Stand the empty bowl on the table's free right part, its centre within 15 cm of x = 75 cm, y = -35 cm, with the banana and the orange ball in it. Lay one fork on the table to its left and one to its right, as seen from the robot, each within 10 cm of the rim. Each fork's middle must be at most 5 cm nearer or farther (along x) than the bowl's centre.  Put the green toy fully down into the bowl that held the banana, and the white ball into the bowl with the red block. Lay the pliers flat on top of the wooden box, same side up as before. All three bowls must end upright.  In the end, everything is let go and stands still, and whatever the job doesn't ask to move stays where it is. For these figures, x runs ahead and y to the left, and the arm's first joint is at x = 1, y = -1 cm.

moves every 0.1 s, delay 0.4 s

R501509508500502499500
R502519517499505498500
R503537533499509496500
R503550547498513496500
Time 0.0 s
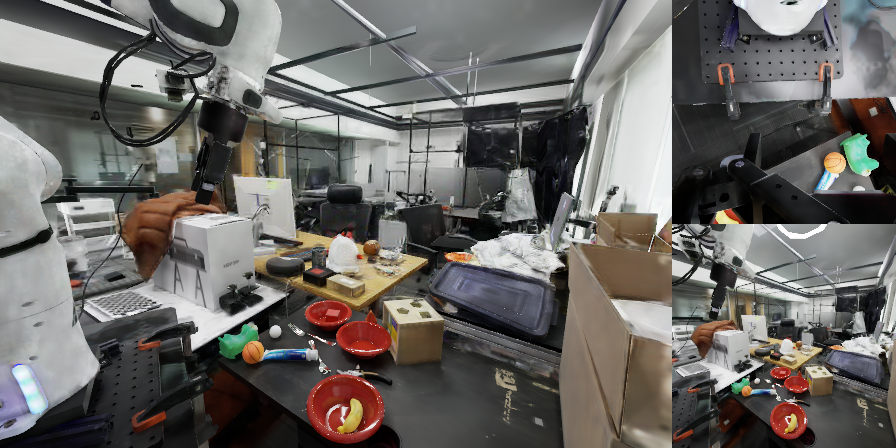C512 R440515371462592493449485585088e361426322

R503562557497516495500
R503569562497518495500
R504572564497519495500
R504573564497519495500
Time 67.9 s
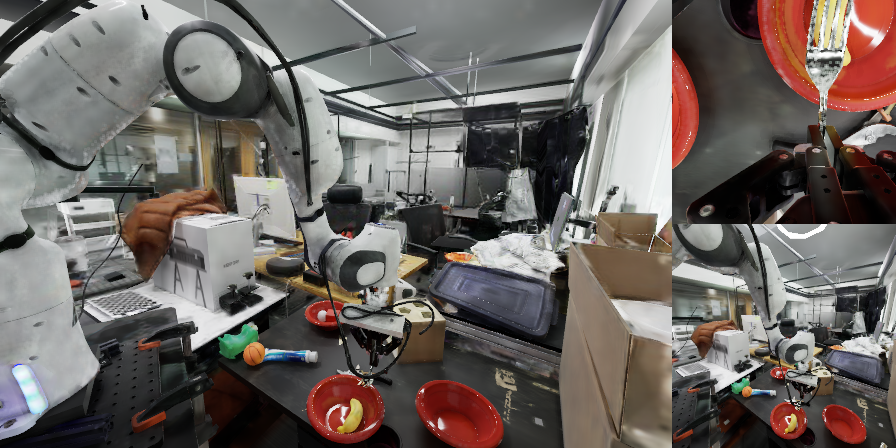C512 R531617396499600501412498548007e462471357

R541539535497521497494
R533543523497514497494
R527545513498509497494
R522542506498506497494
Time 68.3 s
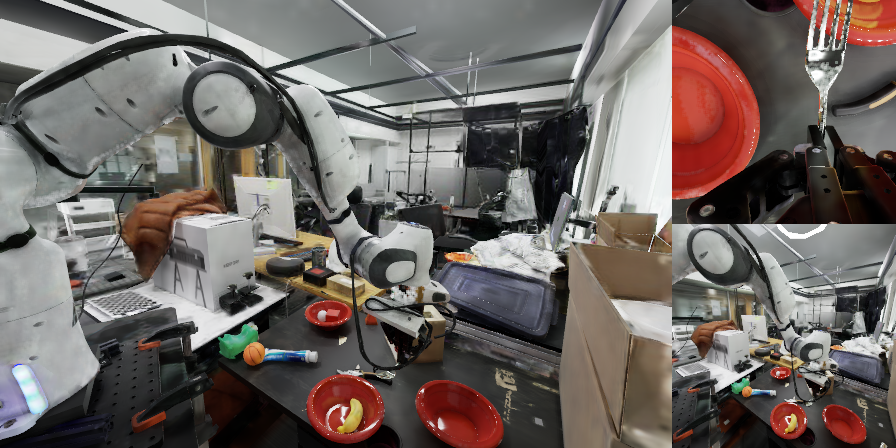C512 R547620404497600502433496574007e464482361

R518538503498505497494
R516528503498504497494
R514518504497503496494
R513508505497502496494
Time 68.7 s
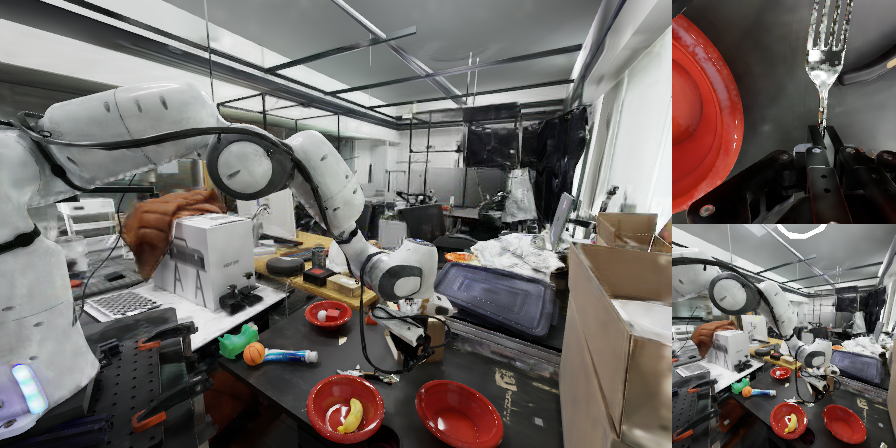C512 R551634409497600502440496580007e465499366

R512500504497502497494
R510497503497502497494
R509497502497502497494
R508497502497502497494
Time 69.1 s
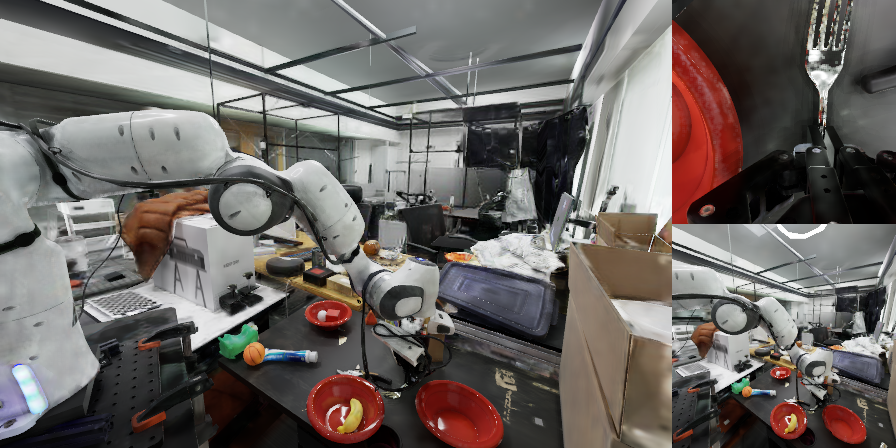C512 R553642409497600502441497581007e465509367

R507497502497502497494
R506497502498502498514
R504498502499502499512
R502499500499501499511
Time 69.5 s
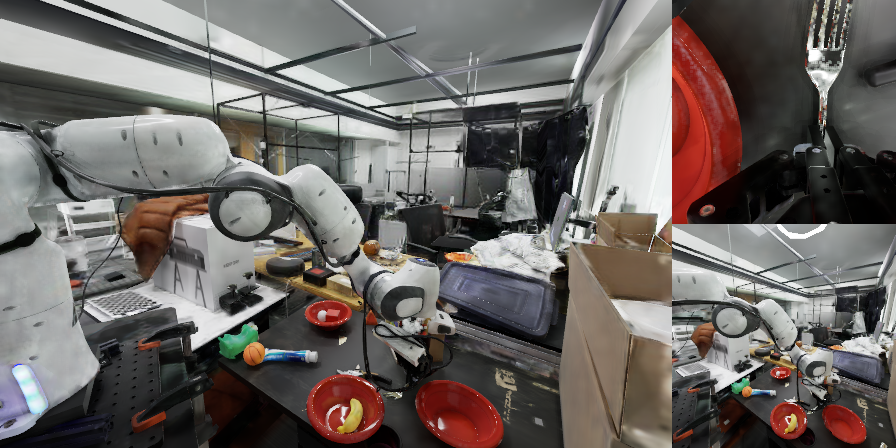C512 R554642409498600502441497581007e464511368

R501500498
R500500498
hold
hold
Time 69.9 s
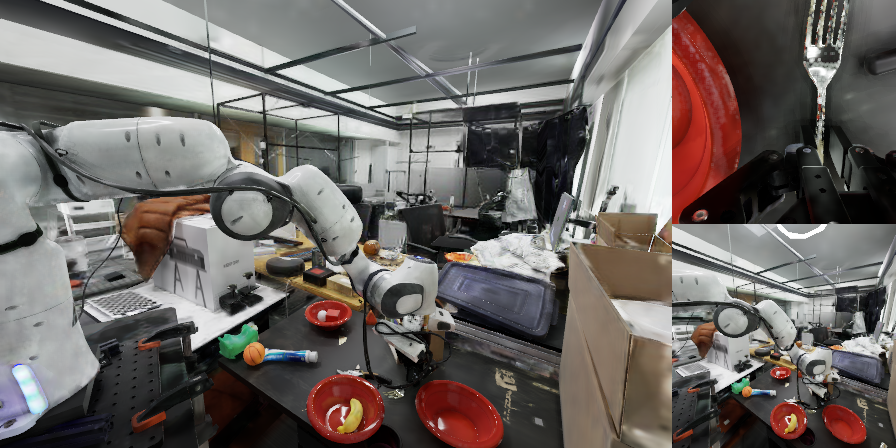C512 R555642410500600500442500582020e464512369

hold
hold
hold
hold
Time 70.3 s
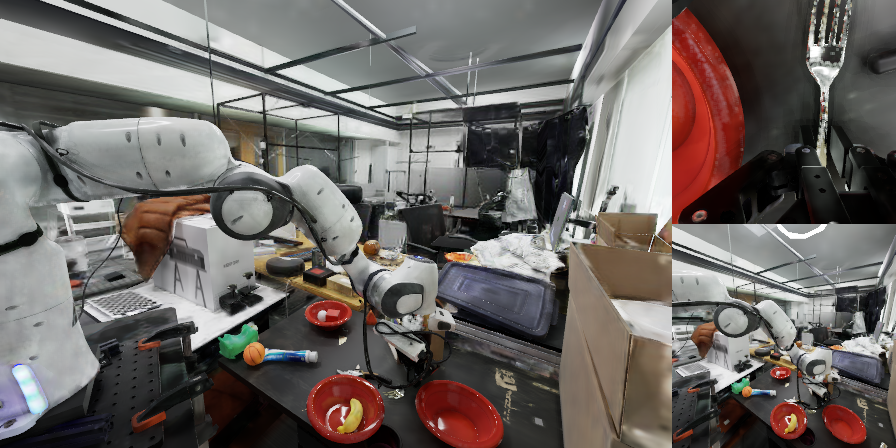C512 R555642410500600499443501582019e464509369

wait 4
R498485499
R496470498
R487456491499495499500
R477446484498491497500
R463444473495486496508
R449445464493481495508
R435449455492478494511
R425452450491475493506
R412462444491473492510
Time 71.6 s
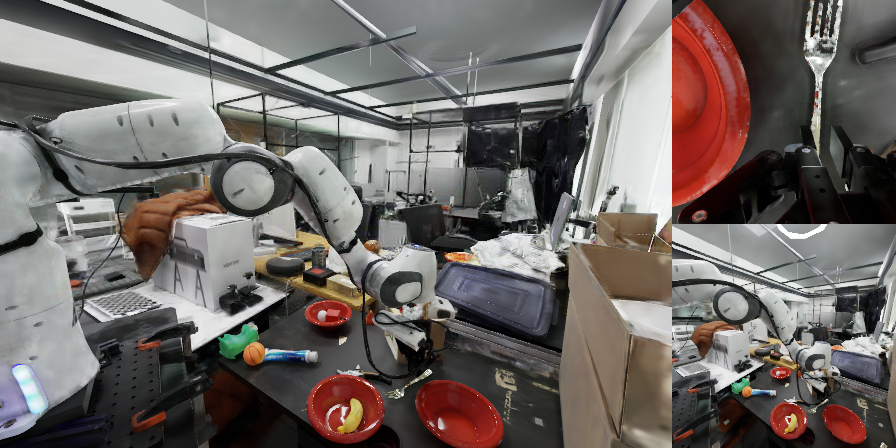C512 R555631409504600499439503579021e464497369

R403470441490471492507
R403485445491472492510
R408496451492474493505
R431508468495481495507
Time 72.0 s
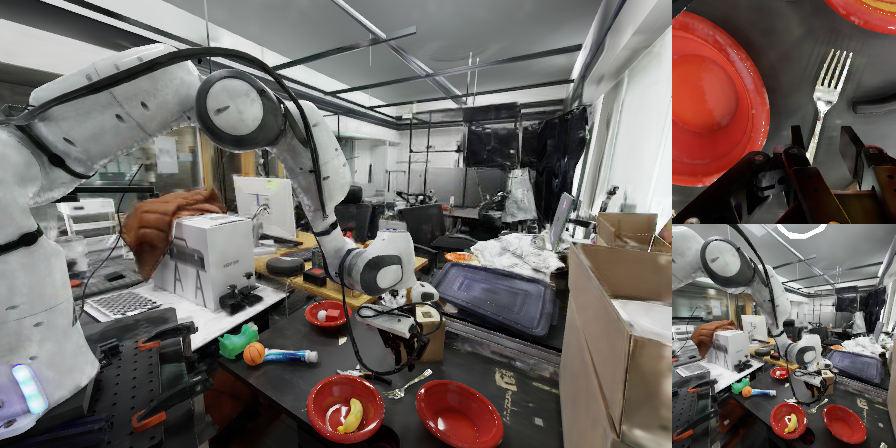C512 R542620397514599493425515564035e460475369

R453517484496486496500
R479516498498491498500
R497515506499494499500
R503507507501497499500
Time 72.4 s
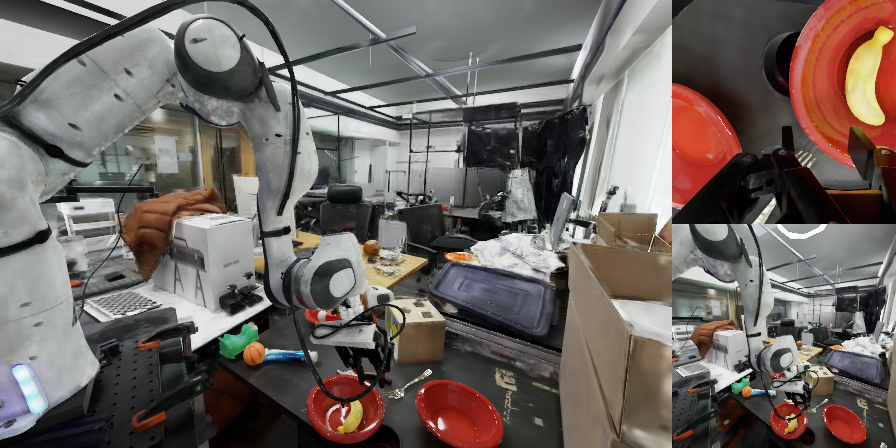C512 R518620380525596489413527541044e452465377

R506500505501499499500
R504498504
R502499503
R500500503
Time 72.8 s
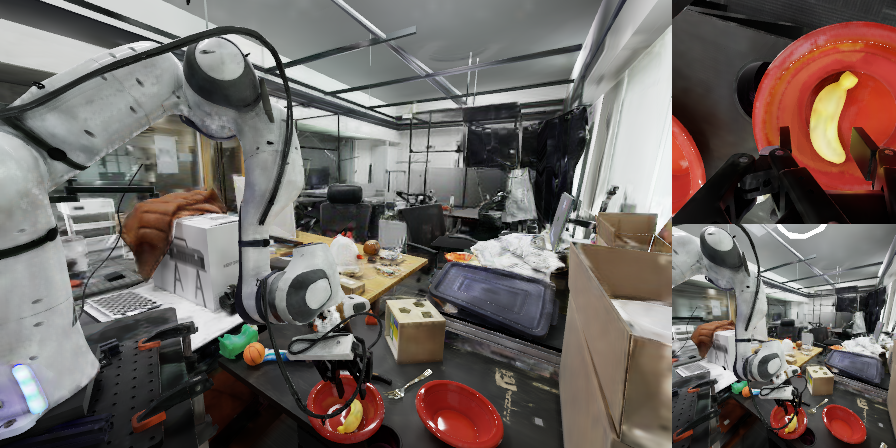C512 R513624380527596488411529534048e449467385

R499500503
R499500503
R499500503
R499500503
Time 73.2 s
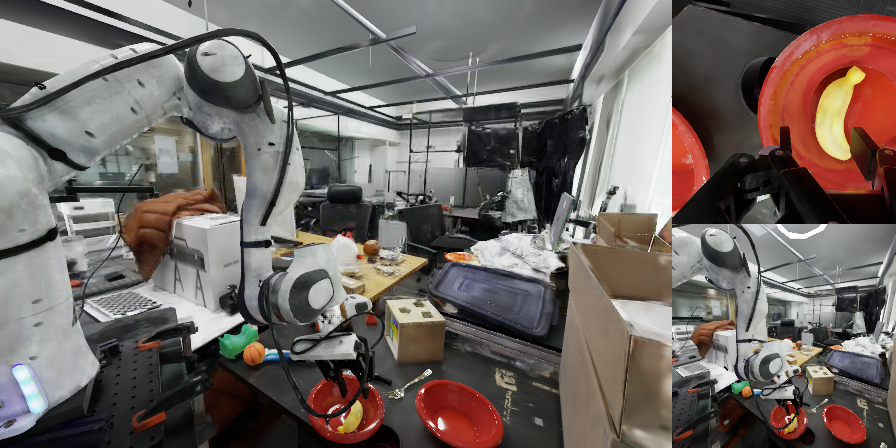C512 R514624380528595488411530534048e449468385

R499500503
R499500502
hold
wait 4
R499515501502502504500
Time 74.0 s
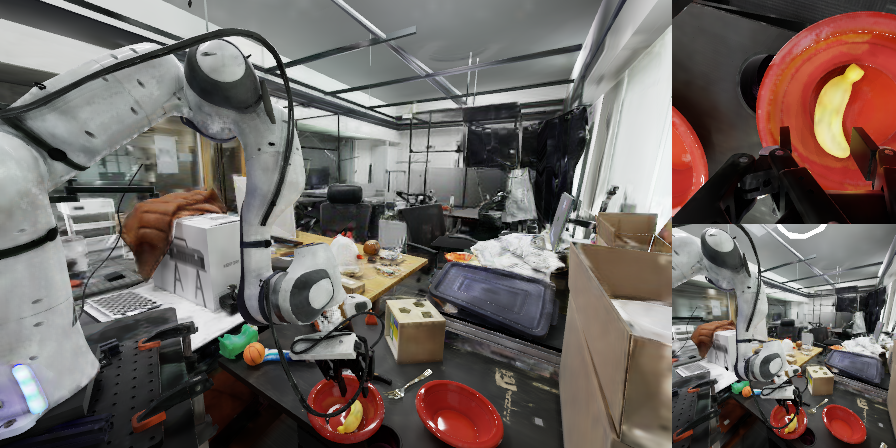C512 R514624381528595489411530534048e449468385

R497530503503503507500
R498541502503503507500
R501546499502502505500
R502540499500500503500
R502533501
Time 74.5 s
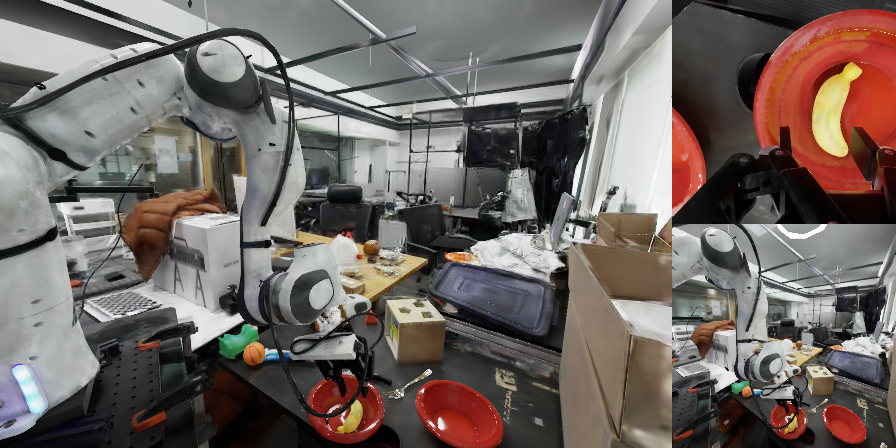C512 R513626382525596490410527535048e451469383

R502521503
R502512503
R502507502
R501504501
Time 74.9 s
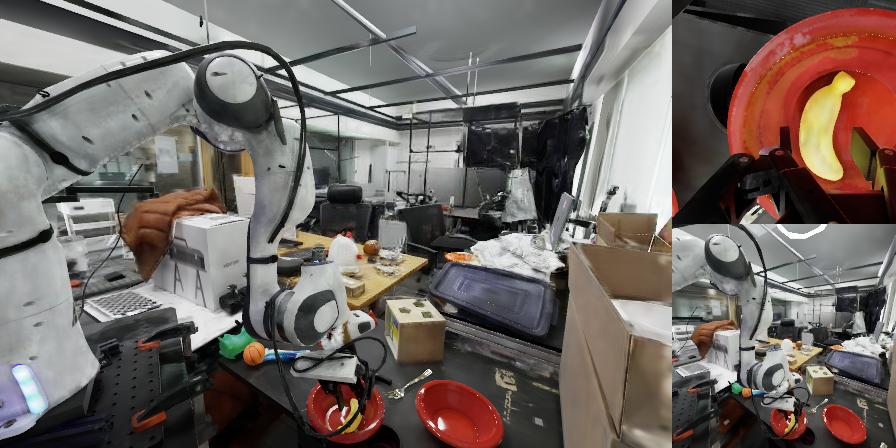C512 R512636381521597491410523538048e456476379

R501504501
R500504501
R500504500500500501460
R500503500500501501460
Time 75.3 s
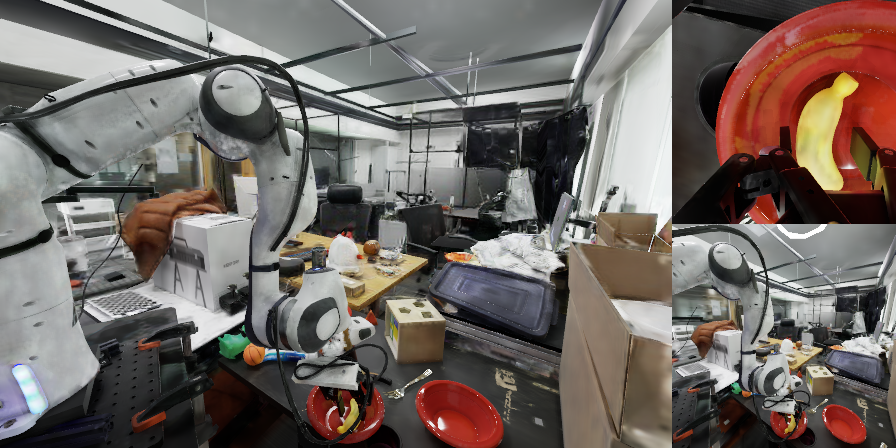C512 R513638381521597491410523537048e457479380

R500502499500501501460
R500501498499500500467
R500500498499500500475
R499500498499500500475
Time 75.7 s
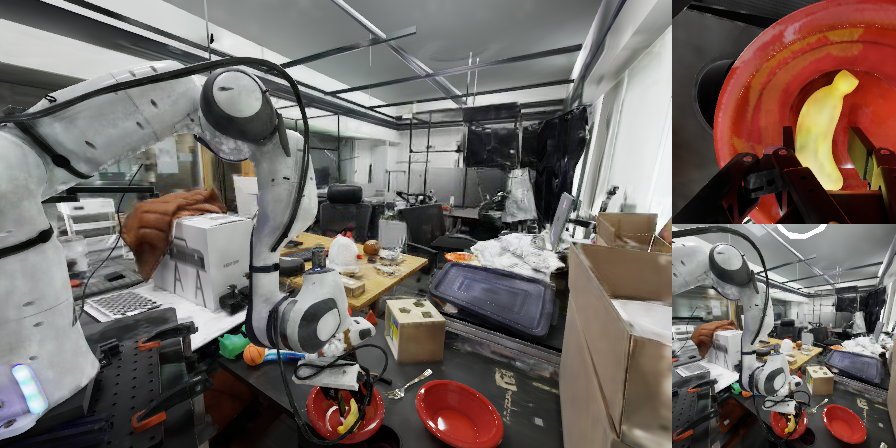C512 R513639382521597492410522537034e457479380

R499500499499500500475
hold
hold
hold
